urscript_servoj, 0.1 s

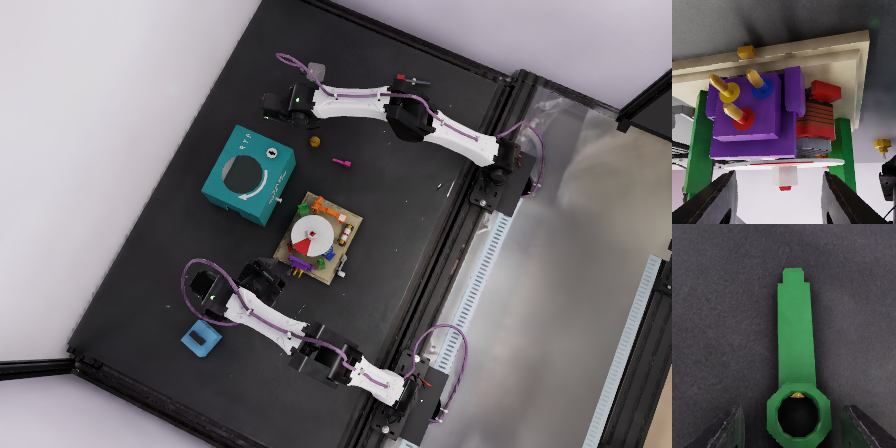R joints 14 152 131 -66 45 87, 527 -302 23, 21 -68 -70, -96 -27 -2, 40. L joints -3 128 105 -79 44 -71, 382 167 94, -20 -68 -70, 96 -28 1, 36. Camera 192 275 1369, 9 -20 -98, -90 -43 0
servoj([0.2396, 2.6483, 2.2850, -1.1454, 0.7880, 1.5108]) # right
rq_move(137) # right
servoj([-0.0485, 2.2375, 1.8266, -1.3798, 0.7595, -1.2473]) # left
rq_move(151) # left

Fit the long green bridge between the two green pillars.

servoj([0.2323, 2.6514, 2.2662, -1.1248, 0.7830, 1.4839]) # right
rq_move(135) # right
